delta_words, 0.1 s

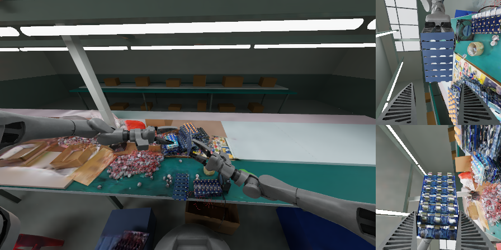R 19 432 437, -83 -22 52, -26 97 -1, 92. L -89 403 511, 92 25 31, -26 97 -1, 106. Base. Camera 726, 0 54 84, 100 1 0

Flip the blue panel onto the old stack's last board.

R right 0 tipaway 0 close 6 L right 4 up 1 away 3 tipaway 0 open 2
